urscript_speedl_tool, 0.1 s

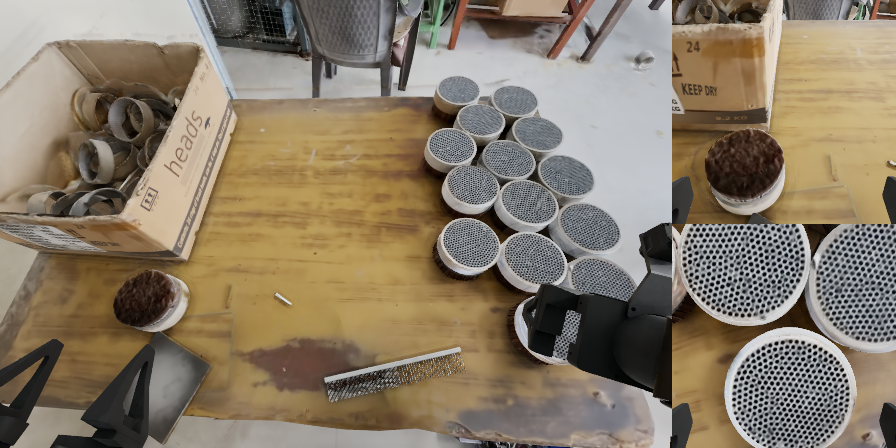R 253 356 49, 10 93 35, 95 1 -30, 99. L -259 303 16, 5 37 93, 100 0 -5, 100. Camera 443, -5 89 46, 100 6 0

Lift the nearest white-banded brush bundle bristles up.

speedl(in_tool([-0.029, 0.009, 0.072, 0.01, 0.17, 0.00]), a=5) # right
rq_move(2) # right
speedl(in_tool([0.000, 0.000, 0.000, 0.00, 0.00, 0.00]), a=5) # left
rq_move(2) # left
